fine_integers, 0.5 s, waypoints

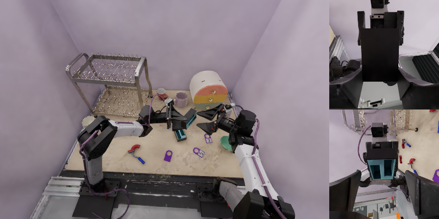R 282 -201 274, 62 77 -16, -4 -16 -99, 89. L 266 -125 265, 0 -99 15, 3 15 99, 62. Camera -91 -47 801, 63 4 -78, 4 -100 -1
28235,-20093,27417,-16763,5319,-5532,8900,26635,-12547,26497,14181,197,-255,6157

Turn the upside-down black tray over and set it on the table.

30386,-18436,27317,-16588,5299,-5861,8900,26635,-12547,26497,14181,197,-255,5006
